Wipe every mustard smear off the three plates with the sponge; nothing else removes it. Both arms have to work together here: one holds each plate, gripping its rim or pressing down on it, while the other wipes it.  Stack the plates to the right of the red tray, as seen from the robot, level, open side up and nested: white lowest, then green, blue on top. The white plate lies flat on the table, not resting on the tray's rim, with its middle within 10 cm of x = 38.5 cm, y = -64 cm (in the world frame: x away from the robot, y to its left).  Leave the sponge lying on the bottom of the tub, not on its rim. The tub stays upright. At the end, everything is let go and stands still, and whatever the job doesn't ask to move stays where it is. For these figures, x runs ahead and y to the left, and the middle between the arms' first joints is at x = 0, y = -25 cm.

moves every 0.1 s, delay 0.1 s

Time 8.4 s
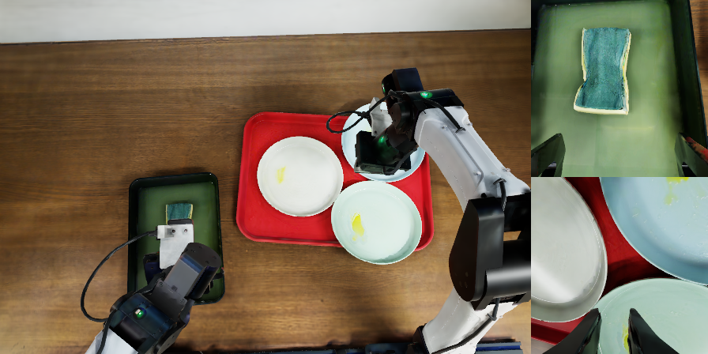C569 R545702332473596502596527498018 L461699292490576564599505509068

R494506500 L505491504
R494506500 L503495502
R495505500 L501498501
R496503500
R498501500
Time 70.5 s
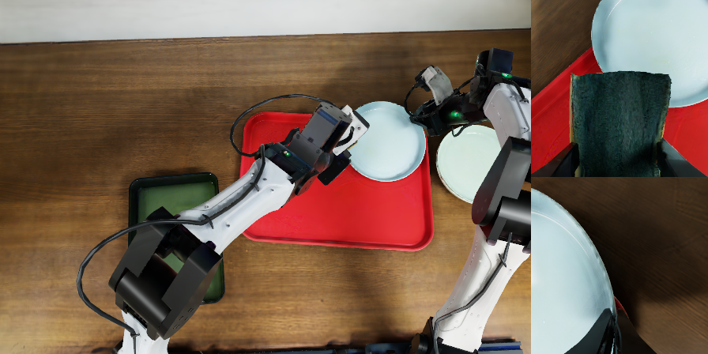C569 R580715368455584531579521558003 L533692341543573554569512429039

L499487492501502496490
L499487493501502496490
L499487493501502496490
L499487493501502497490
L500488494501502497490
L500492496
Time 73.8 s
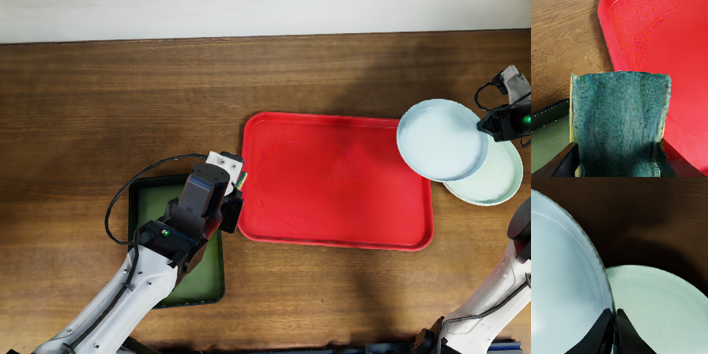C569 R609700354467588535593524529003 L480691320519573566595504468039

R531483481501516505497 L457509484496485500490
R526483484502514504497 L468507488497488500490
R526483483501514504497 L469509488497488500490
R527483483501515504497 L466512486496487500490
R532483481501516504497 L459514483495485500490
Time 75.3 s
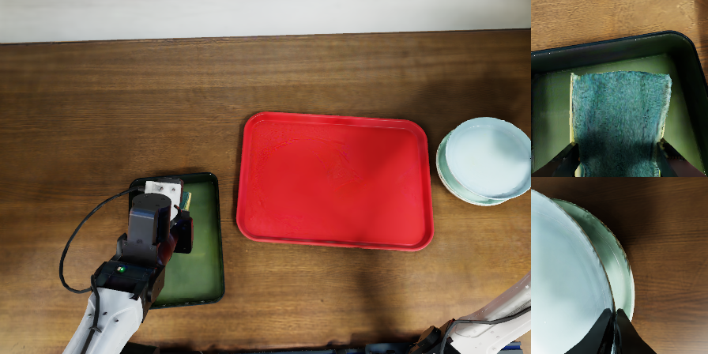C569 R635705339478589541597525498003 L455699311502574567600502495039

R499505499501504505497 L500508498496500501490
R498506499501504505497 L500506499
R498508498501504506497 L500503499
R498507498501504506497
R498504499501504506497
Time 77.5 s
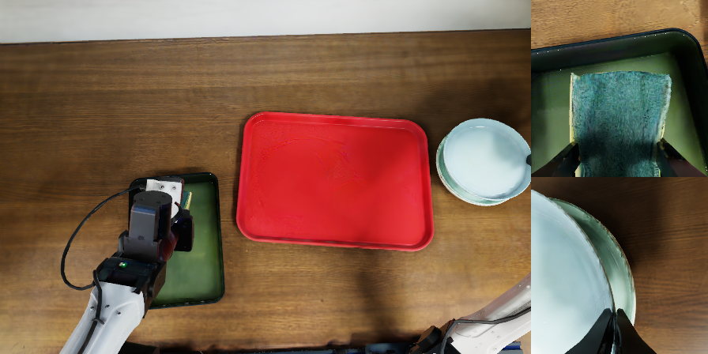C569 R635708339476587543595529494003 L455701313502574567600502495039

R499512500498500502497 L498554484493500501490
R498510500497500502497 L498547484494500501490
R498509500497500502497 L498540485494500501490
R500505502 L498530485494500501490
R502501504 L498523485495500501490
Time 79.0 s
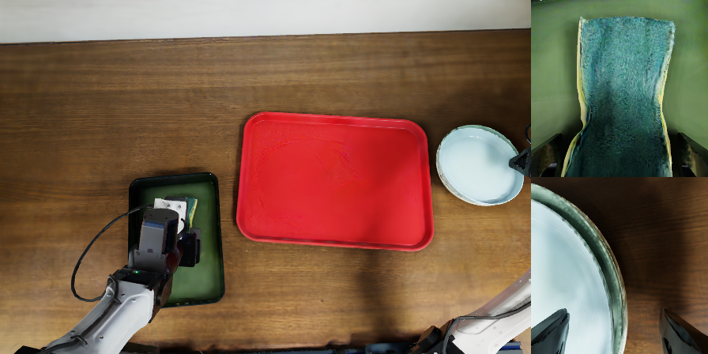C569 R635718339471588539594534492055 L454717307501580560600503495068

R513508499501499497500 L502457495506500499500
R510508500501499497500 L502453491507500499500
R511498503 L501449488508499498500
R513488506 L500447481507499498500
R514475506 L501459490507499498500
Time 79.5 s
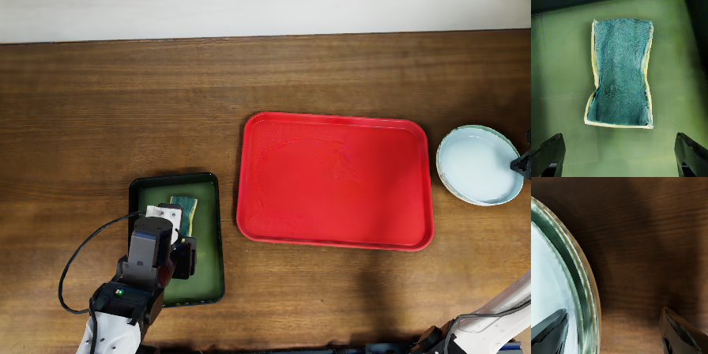C569 R638719340472587540594534492055 L454705298501580560600503494068

R513469505501499497500 L502470503508498498500
R512470503501499497500 L501483507504498499500
R509479501501499497500 L500488504503498499500
R509484499 L500488505503499499500
R507487497 L500488505503499499500
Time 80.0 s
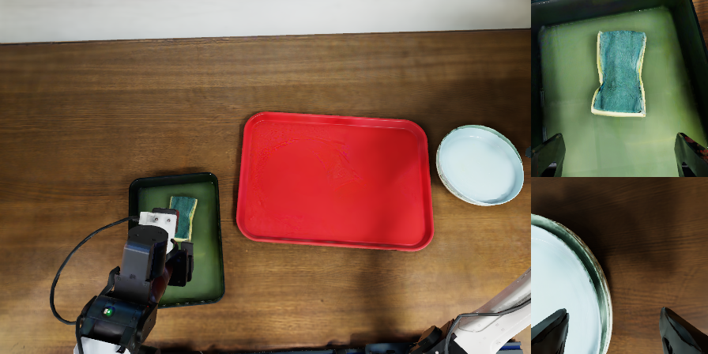C569 R640708342472587540594534493056 L454698296502577564600503494068

R507486498 L501489504
R508488498 L500493502
R507490498 L500497501
R507491498
R506491498
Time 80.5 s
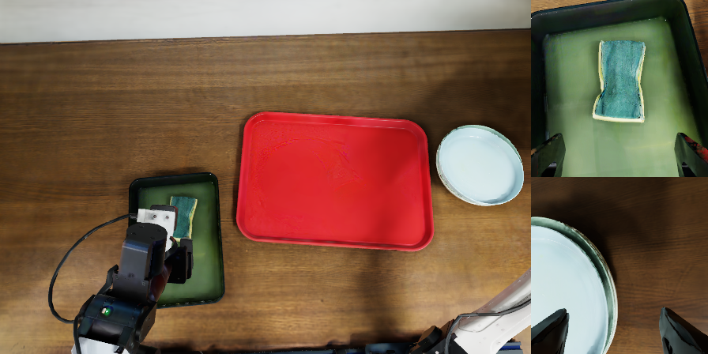C569 R641703342472587540594534493056 L454696297502576565600502495068

R506491498
R506495498
R506498498
R505501497
R505501497
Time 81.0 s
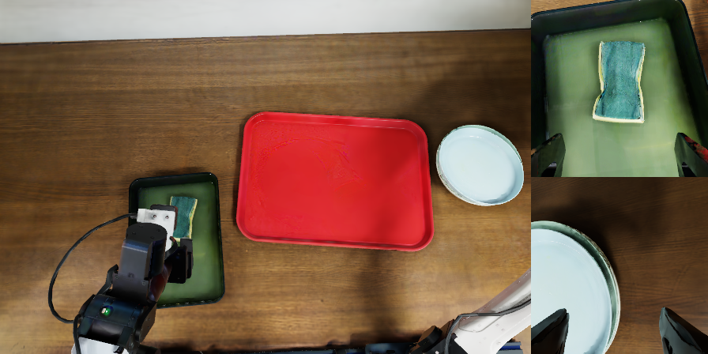C569 R641700342472587541594533493056 L454695297502576565600502495068

R505502497
R505502497
R504501497
R503501498
hold
hold
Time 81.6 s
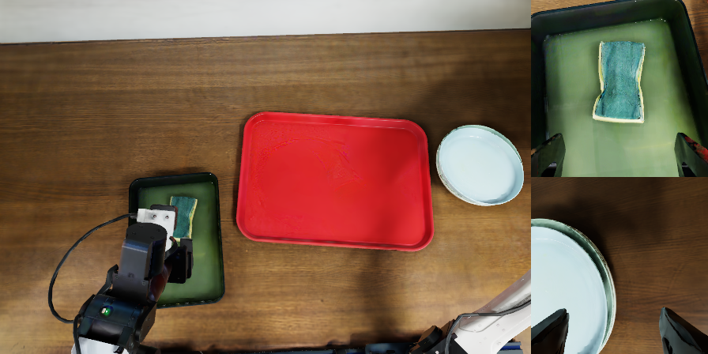C569 R642701342473587541594533494056 L454695297502576565600502495068

hold
hold
R493500499497495497500
R486500498496490494500
R479499498495484491505
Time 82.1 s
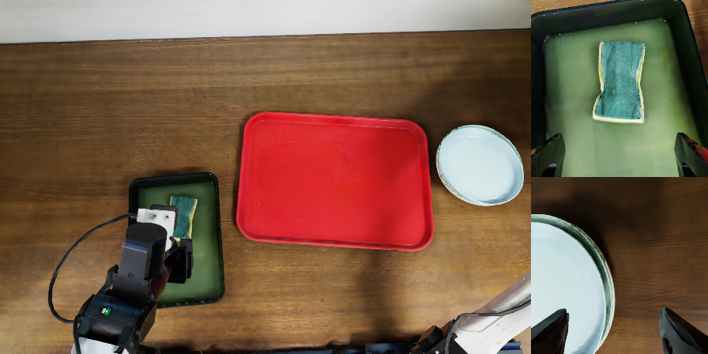C569 R642701341473588538595531494056 L454695297502576565600502495068

R471498498494480490505
R466496496493477489505
R467491495494476487500
R470485494495476486500
R471482493496477485500
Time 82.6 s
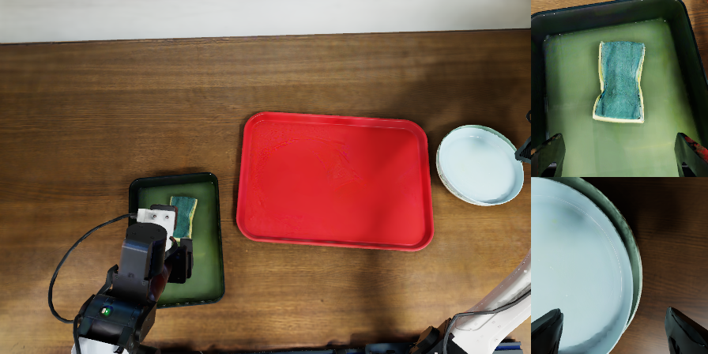C569 R633705340474594522596523516062 L454695297502576565600502495068

R471483493496477486506
R471486492495477486506
R471487493495477486506
R471488492494477486500
R473489492495477486500
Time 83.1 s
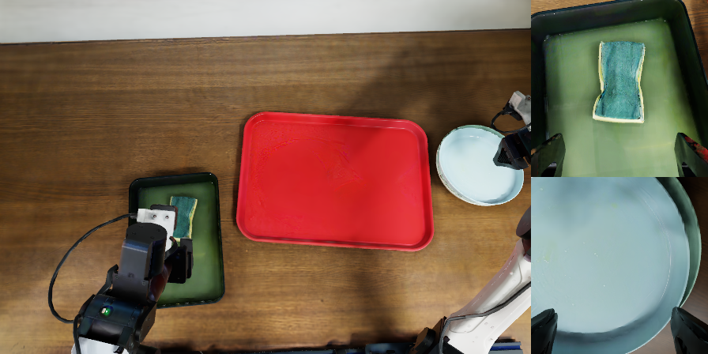C569 R621703339483598508590512543070 L454695297502576565600502495068

R476490492495477486500
R480503491496482488500
R485513492498487491500
R488516491499492494500
R491514492500495496500
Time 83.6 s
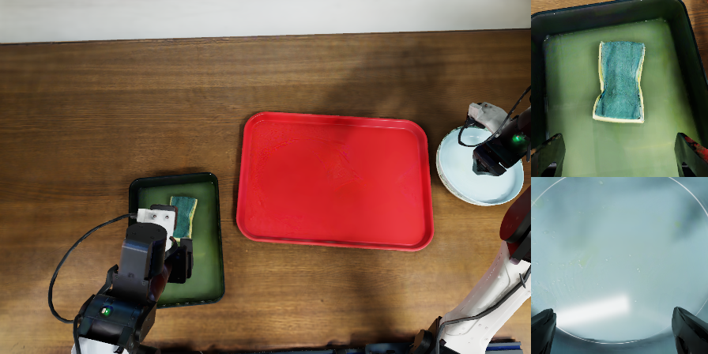C569 R613708337494600498578506563071 L454695297502576565600502495068

R493508495502497496500
R494504496502498497500
R494501497502499497500
R494496499503499498500
R494496499503499498500
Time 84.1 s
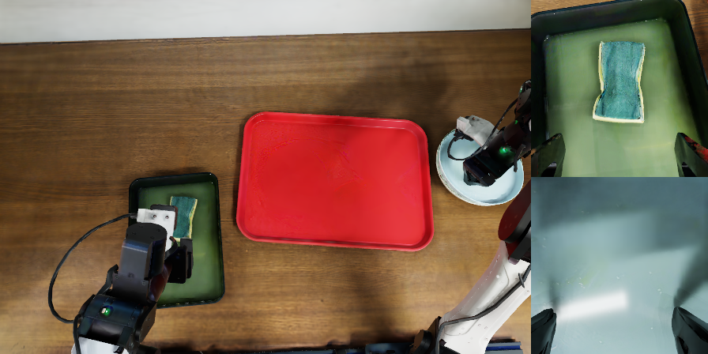C569 R612715335496600496576506564071 L454695297502576565600502495068

R493499497
R492501497
R493500498
R493500498
R493499498
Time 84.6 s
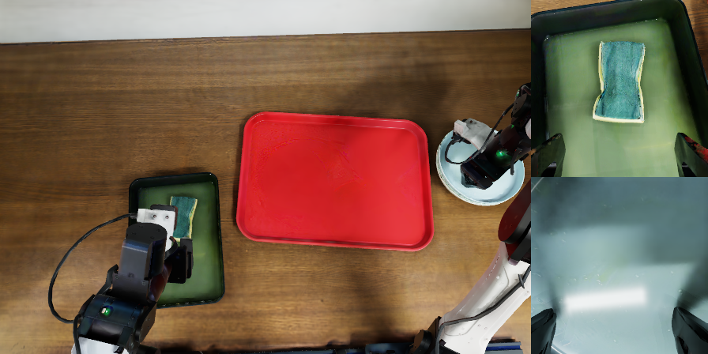C569 R611717335496600497576505564071 L454695297502576565600502495068

R493499498
R493498497
R493498497
R494498497
R496498498
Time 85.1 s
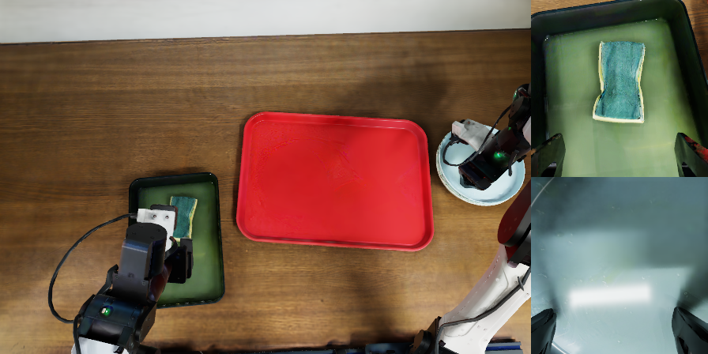C569 R611717335498600498576503565071 L454695297502576565600502495068

R498498500
R499498501
R500498501
R500498501
R500498501
R500498501
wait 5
R502488505
R504478510
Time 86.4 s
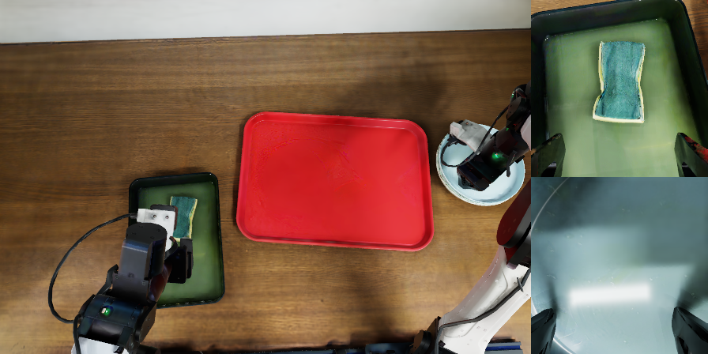C569 R610717334498600498576503565071 L454695297502576565600502495068

R506462514
R507453516503500499500
R504453511
R504454510503500499500
R503470508503500499500
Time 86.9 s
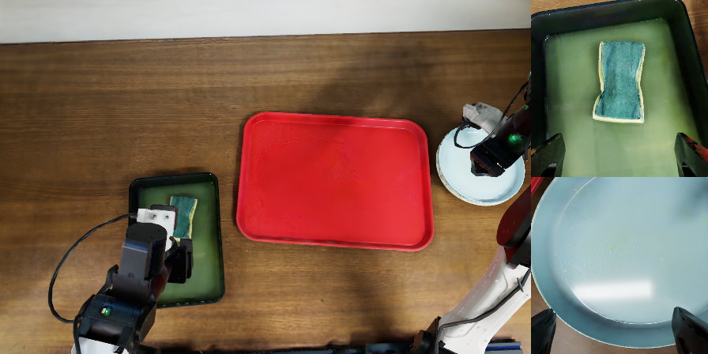C569 R611701336497600496576505565071 L454695297502576565600502495068

R503484508503500499500
R502494505
R501496504
R501497505
R501497504
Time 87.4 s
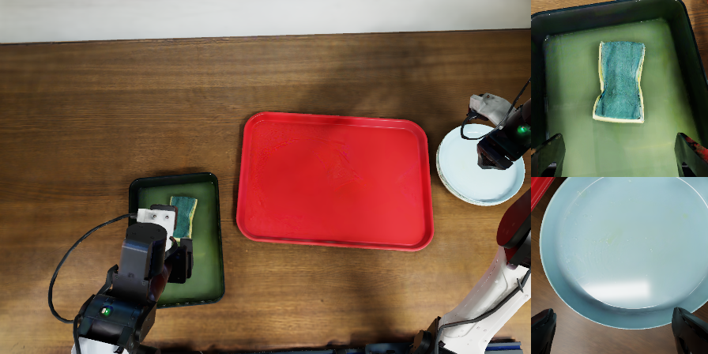C569 R611696337498600498576503565071 L454695297502576565600502495068

R501499504
R501501502
R500503501
R500505500
R500505499
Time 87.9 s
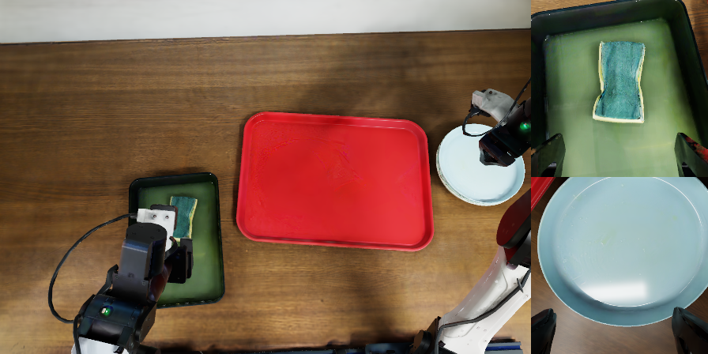C569 R612694338499600500576501565071 L454695297502576565600502495068

R500505499
R500505500
R500505499
R500504499
R500502499
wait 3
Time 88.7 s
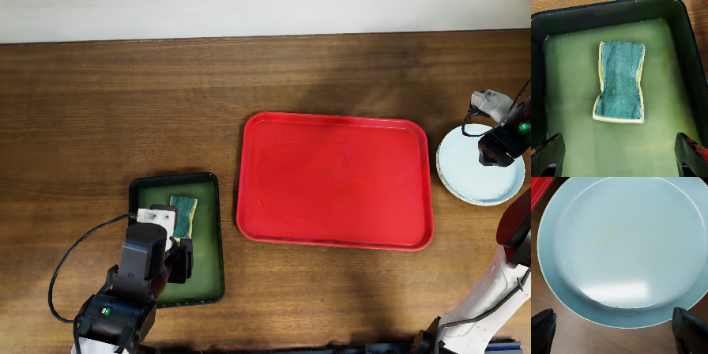C569 R611695338498600499576502565071 L454695297502576565600502495068

hold
hold
hold
hold
hold
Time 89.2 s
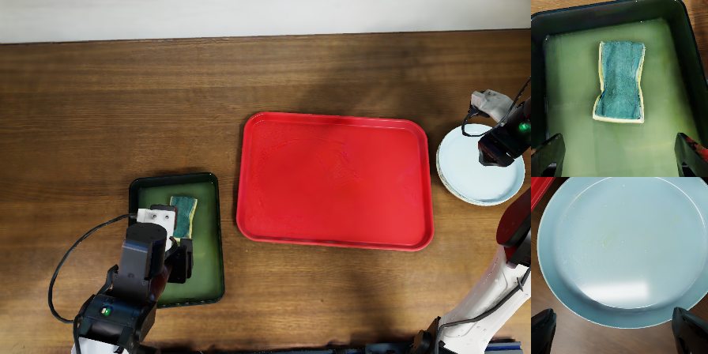C569 R611695338498600499576502565071 L454695297502576565600502495068

done
